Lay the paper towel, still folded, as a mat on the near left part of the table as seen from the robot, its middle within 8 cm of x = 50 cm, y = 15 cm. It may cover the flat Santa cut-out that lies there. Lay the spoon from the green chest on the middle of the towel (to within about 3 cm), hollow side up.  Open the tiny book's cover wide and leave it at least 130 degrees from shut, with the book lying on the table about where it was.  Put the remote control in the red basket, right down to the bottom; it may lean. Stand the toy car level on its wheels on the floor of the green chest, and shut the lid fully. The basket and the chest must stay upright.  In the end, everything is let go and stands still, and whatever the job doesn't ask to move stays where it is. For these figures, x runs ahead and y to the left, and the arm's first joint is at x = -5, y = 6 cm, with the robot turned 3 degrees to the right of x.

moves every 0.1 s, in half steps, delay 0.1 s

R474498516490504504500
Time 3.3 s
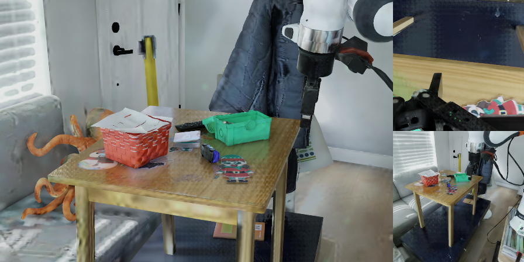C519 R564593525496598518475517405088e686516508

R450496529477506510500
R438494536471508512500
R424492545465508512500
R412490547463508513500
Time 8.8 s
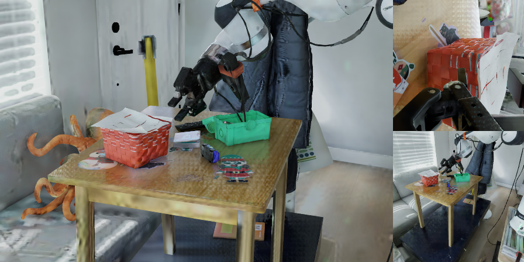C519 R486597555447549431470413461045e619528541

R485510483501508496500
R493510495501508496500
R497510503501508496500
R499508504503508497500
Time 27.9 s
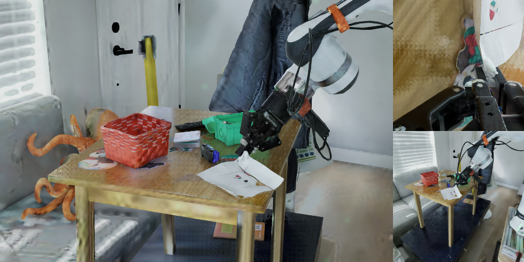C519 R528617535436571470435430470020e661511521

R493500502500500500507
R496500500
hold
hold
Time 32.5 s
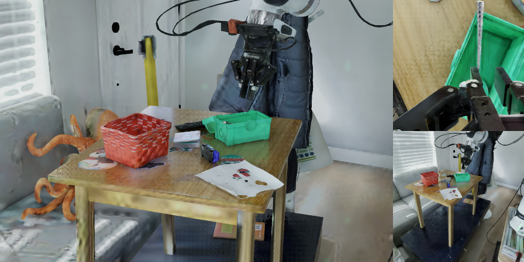C519 R535595583478594474425500566020e646514531

hold
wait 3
R494528500500498500500
R488554497500496500500
R482580491
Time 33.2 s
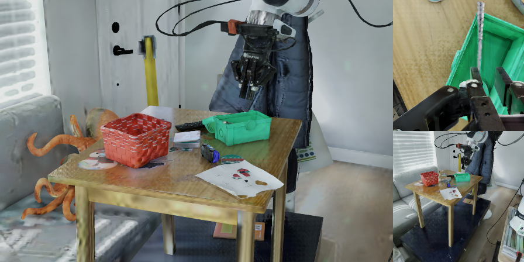C519 R535596583478594474424501565020e646514531

R475598486
R478578489
R480566486
R478556485502498507500
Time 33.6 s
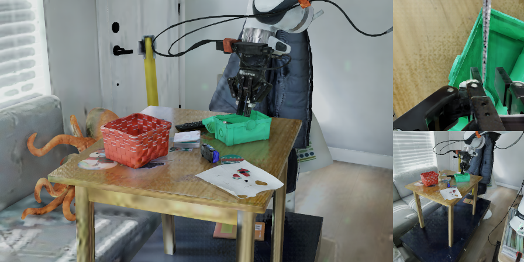C519 R533609581481594473424503565020e642515533

R481546484502498507500
R482542484502498507500
R485528488499498508500
R488516493499498508500
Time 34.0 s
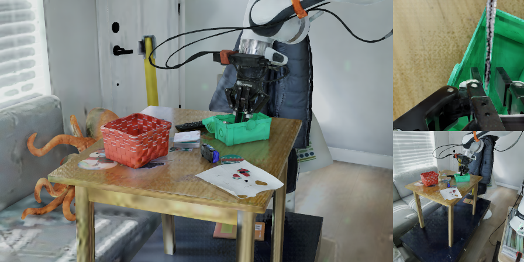C519 R531614579482595474424503565020e640516534

R489508496499498508500
R489504496501500509500
R489504496501500509500
R491504496499500508500
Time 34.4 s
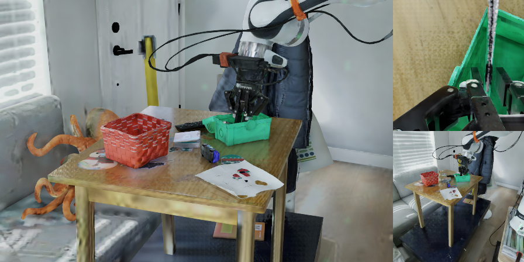C519 R531615579481595474424502565020e639516534

R495504496500498506481
R499500497500498504481
R500498500501500503483
R503496499500500500493
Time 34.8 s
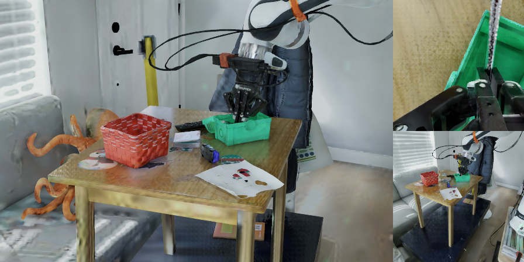C519 R530616579479594473423500564007e639516534

R503496499500500500493
R504496500500500500493
R497478497500516500493
R490458494500530500493
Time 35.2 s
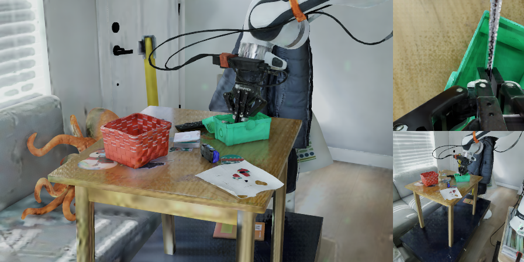C519 R530615579478594474424500565007e640516533

R490416492500530500493
R493382491500522500493
R499394465504512495493
R503418439507508488493
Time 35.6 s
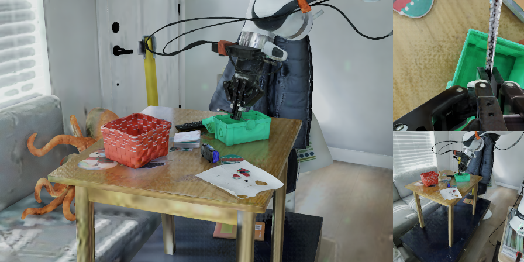C519 R527603577472593477432498573007e644515530

R506454431507504483493
R504488420510504480493
R506510419510502480493
R508524415513504479493
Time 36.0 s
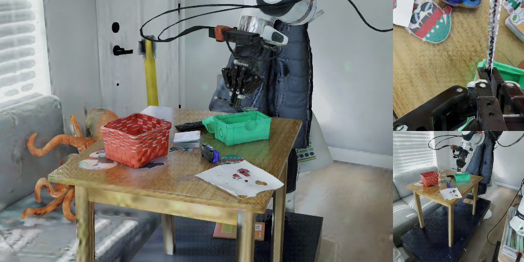C519 R526597565477595480432499573007e647513526

R509526413513504479493
R507522412514504482493
R506520414516504482493
R505518416517504485493
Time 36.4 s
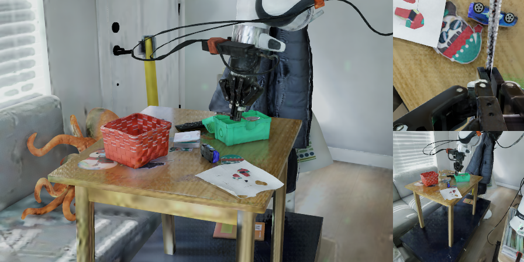C519 R526601550485598484431501573007e648513524

R503518417517504485493
R502518419517504485493
R499518420519506486493
R499518420519506486493
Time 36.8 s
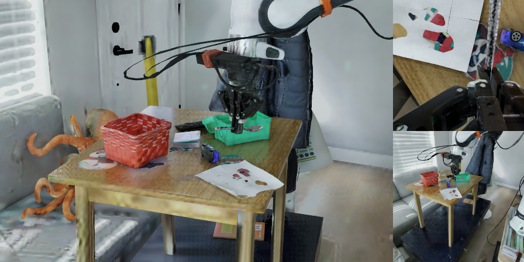C519 R526604536491599490431501573007e647513521

R498520419517504485493
R496522419517504485493
R493524420516504482494
R493524424516504482494
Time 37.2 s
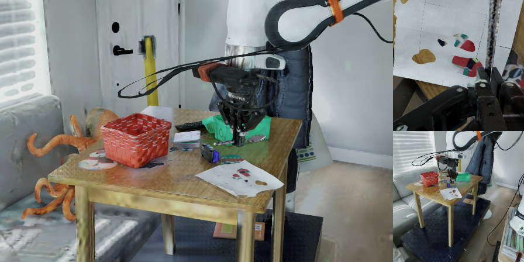C519 R526607523495600496431500573007e646513519

R490516449513504484494
R487522469510504487494
R484528485508506490494
R486534492508506490494
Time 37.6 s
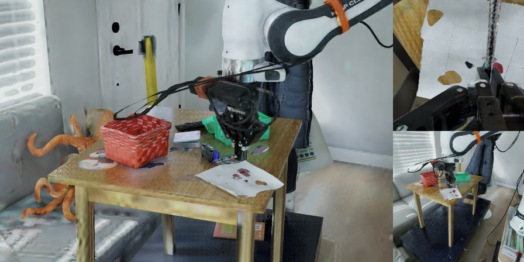C519 R527611513500600500431500573007e643514518

R485534494507504492493
R483528493507504494494
R482518497506504496494
R480514501505504498494
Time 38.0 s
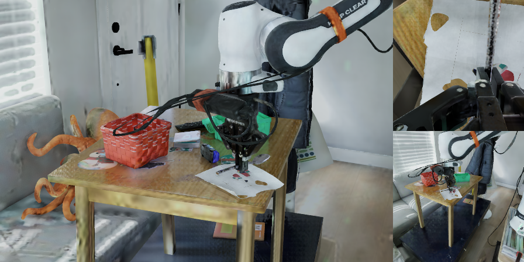C519 R528616511504600501432502573007e640515518

R480512503
R479514505
R479518505
R481518505
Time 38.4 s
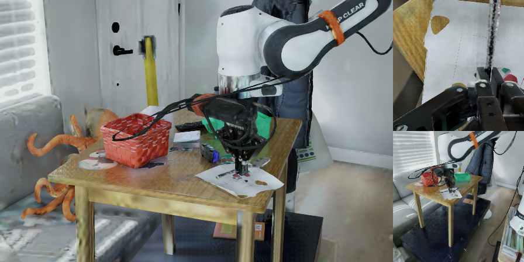C519 R527618511504600501432502574007e639515519

R483514506
R483508504
R485504505
R485502505506502500494
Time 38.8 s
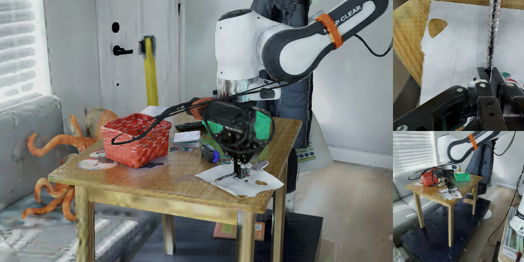C519 R527620511504600502432502574007e637515519

R486502503
R487500501
R490502503500500500520
R494502504500500500520
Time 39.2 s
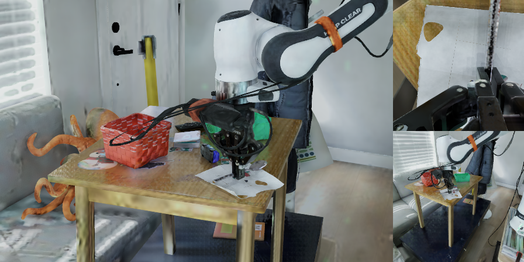C519 R525620511504600504433500574008e637516519

R499502504500500500519
R501500503500500500509
hold
hold
